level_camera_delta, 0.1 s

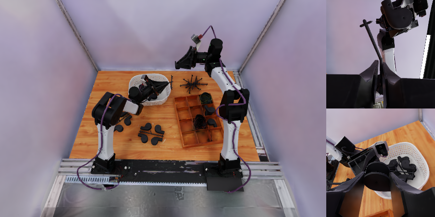R 77 557 620, -100 0 7, 6 36 93, 40. L 3 630 543, 79 -26 55, -32 -95 2, 3. Camera 853, -2 86 51, 100 2 0

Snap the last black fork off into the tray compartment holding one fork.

R539505484507506485460 L496510496497503503497
